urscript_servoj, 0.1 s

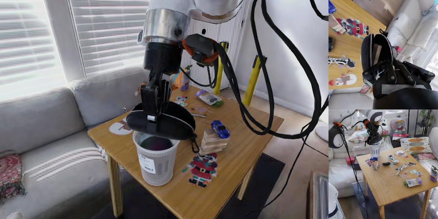R joints 21 9 3 -93 25 103 3, 531 340 194, -13 41 -90, -25 87 43, 11. Camera 336 590 430, 48 -71 -52, -83 -57 1
servoj([0.3583, 0.1492, 0.0528, -1.6154, 0.4338, 1.7961, 0.0594])
rq_move(222)

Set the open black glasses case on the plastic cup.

servoj([0.3554, 0.1698, 0.0510, -1.5821, 0.4354, 1.7919, 0.0583])
rq_move(255)
